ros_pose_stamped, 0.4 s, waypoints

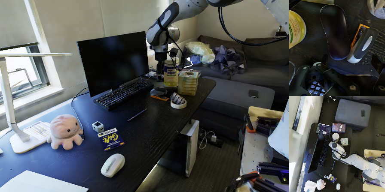R 646 -312 133, 0 0 -100, -29 96 0, 87. Camera 183 612 521, 49 -75 -45, -85 -52 -6
pose: {position: {x: 0.6455, y: -0.3116, z: 0.1326}, orientation: {x: -0.144, y: 0.990, z: 0.002, w: 0.001}}
gripper: {position: 0.0874}

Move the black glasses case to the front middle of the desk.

pose: {position: {x: 0.5887, y: -0.3549, z: 0.0717}, orientation: {x: -0.217, y: 0.976, z: 0.014, w: -0.004}}
